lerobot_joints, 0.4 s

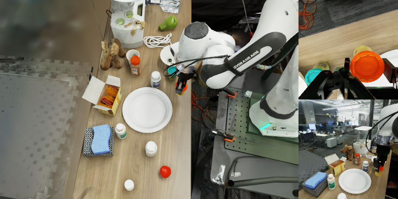R joints -4 -9 7 -158 0 150 8, 391 19 105, 1 0 -100, 10 99 0, 51. Camera 387 543 1000, 12 -43 -89, -97 -26 0
{"j1.pos": -3.7, "j2.pos": -9.2, "j3.pos": 6.6, "j4.pos": -158.2, "j5.pos": 0.0, "j6.pos": 149.9, "j7.pos": 8.0, "grip.pos": 61}

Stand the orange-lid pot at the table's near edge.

{"j1.pos": -7.6, "j2.pos": 0.1, "j3.pos": 2.4, "j4.pos": -157.1, "j5.pos": -2.3, "j6.pos": 157.2, "j7.pos": 0.7, "grip.pos": 12}
